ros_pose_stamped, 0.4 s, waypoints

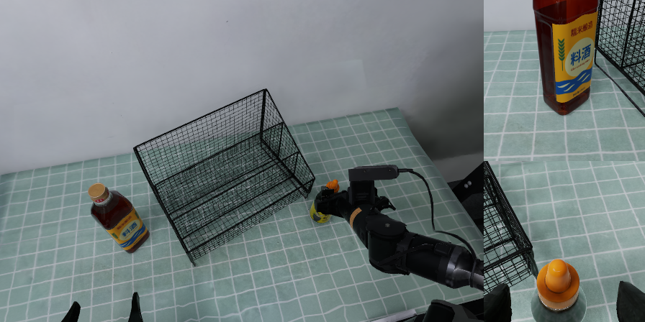R 299 -219 179, 75 -13 -65, -16 -99 1, 62. L 174 285 161, 94 -5 -33, -7 -100 -3, 100. Camera 15 64 790, 55 -12 -83, -22 -98 0
right_pose: {position: {x: 0.2990, y: -0.2192, z: 0.1791}, orientation: {x: 0.905, y: -0.072, z: 0.418, w: 0.039}}
right_gripper: {position: 0.0616}
left_pose: {position: {x: 0.1737, y: 0.2855, z: 0.1614}, orientation: {x: 0.814, y: -0.035, z: 0.579, w: 0.008}}
left_gripper: {position: 0.0998}

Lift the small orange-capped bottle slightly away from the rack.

right_pose: {position: {x: 0.3213, y: -0.2184, z: 0.1465}, orientation: {x: 0.906, y: -0.069, z: 0.416, w: 0.032}}
right_gripper: {position: 0.0610}
